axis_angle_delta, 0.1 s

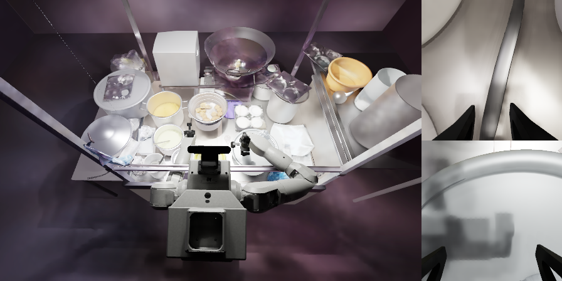R 454 -242 235, 2 1 -100, 100 0 2, 89. L 730 230 29, 62 21 -76, 15 -98 -15, 34. Camera -197 -31 1553, 49 3 -87, 2 -100 -2

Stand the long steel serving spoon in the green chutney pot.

right position: -0.2 0.0 -0.1; gripper: 9.0
left position: 0.4 0.0 -0.3; rotation: -0.08 -0.99 -0.11 0.5; gripper: 3.4
